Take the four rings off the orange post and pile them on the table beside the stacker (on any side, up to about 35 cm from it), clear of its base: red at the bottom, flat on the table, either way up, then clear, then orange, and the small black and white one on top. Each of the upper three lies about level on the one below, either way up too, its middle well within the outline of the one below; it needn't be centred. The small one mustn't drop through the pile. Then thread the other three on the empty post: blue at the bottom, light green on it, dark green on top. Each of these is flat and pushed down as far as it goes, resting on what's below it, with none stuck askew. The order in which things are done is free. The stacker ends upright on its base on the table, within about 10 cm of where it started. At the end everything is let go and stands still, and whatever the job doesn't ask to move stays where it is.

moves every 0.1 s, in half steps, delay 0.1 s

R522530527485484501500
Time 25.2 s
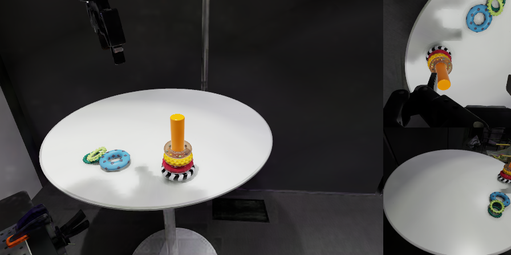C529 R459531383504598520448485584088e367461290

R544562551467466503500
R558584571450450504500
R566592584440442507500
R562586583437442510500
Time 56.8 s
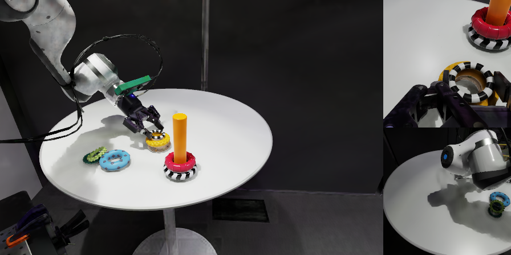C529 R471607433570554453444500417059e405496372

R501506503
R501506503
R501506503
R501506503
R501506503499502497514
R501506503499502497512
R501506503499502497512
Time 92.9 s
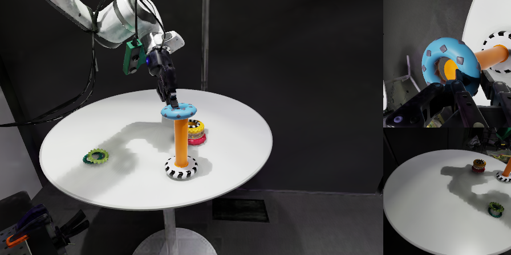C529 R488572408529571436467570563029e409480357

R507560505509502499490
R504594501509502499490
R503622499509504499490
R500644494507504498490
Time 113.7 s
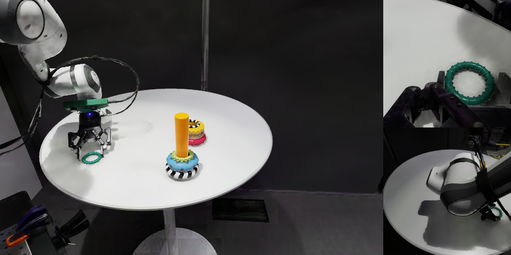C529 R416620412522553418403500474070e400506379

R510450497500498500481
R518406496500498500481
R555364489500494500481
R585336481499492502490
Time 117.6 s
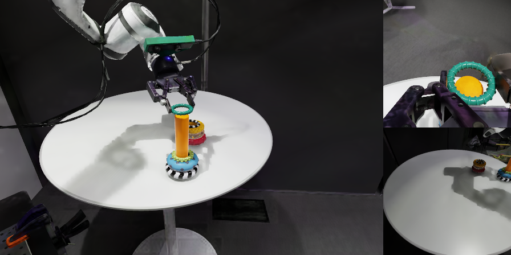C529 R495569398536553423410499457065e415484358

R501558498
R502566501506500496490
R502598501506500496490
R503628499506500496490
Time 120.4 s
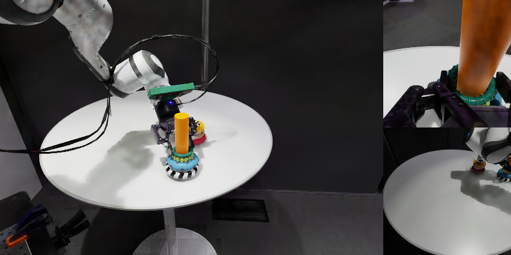C529 R495603398536553423410500457065e421497366

R500496500500500500513
R500498500500500500505
R484480533
R468462567
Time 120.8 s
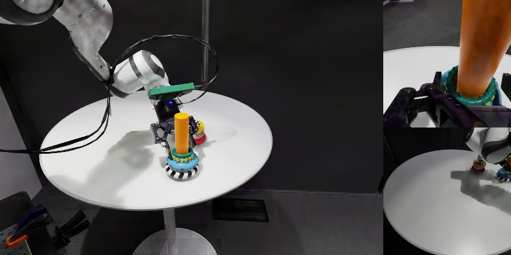C529 R495603398536553423410500457078e420497366

R459442587
R455426594
R459418581
R469414565493500502500
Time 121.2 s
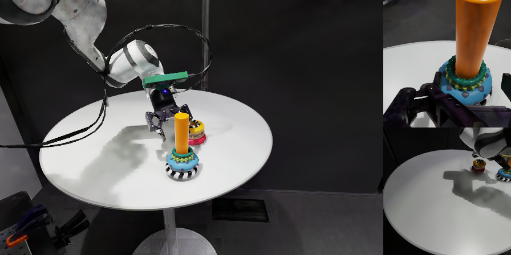C529 R489595408537555425410502457078e418497368

R484442539493500502500
R495470520492502504500
R498490506492502504500
R499496502492502504500
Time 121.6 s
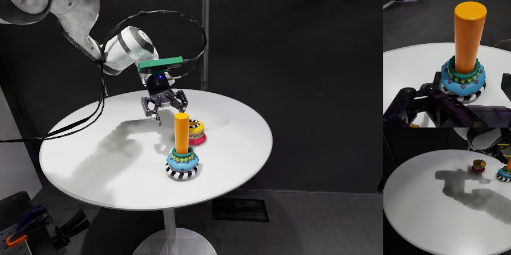C529 R487587414538555425410503457078e415497369

R499498502492502504500
R499498502492502504500
R499498504492500504500
R500498506495500502500
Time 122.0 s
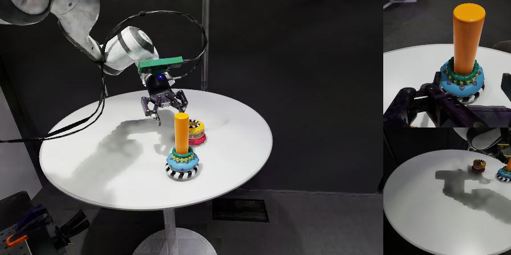C529 R487587414537554424410502457078e415497369

R499498508
R499498508
R498496506
R499498504
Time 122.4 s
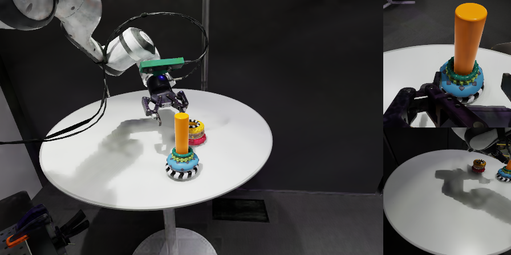C529 R487587414536553423410500457078e416499370

hold
hold
hold
hold
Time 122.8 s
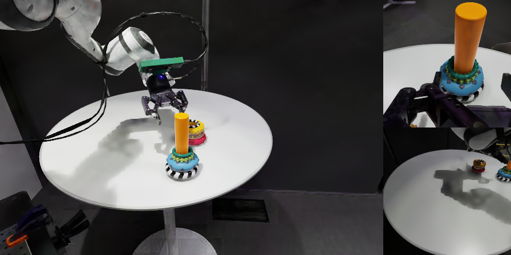C529 R487587415536553423410500457078e415500371

hold
hold
hold
hold
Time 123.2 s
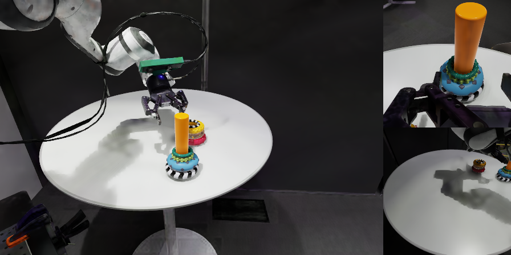C529 R487587415536553423410500457078e415500371

hold
hold
hold
hold
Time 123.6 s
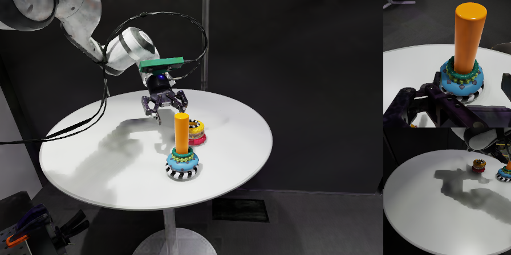C529 R487587415536553423410500457078e415500371

hold
hold
hold
hold
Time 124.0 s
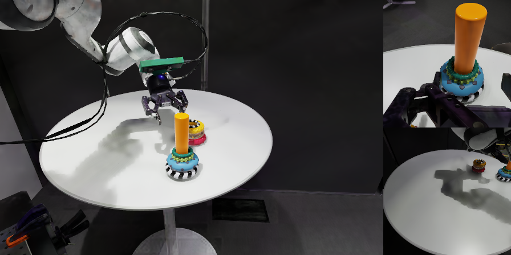C529 R487587415536553423410500457078e415500371

done
